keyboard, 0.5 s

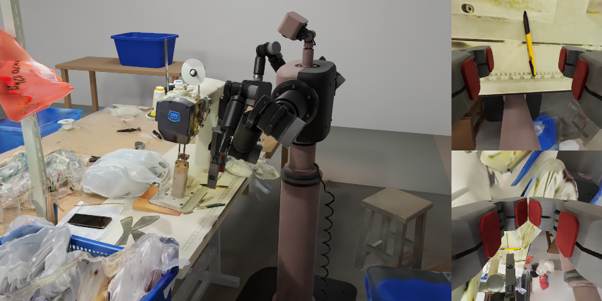R 122 719 2189, -13 92 -37, 98 5 -21, 12. L -40 793 1834, -11 97 21, 31 -17 94, 106. Camera 847, 0 34 94, 100 0 0

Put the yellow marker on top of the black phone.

R> d4 f16 w53 k4 e31 l15 x1 L> a1 w14
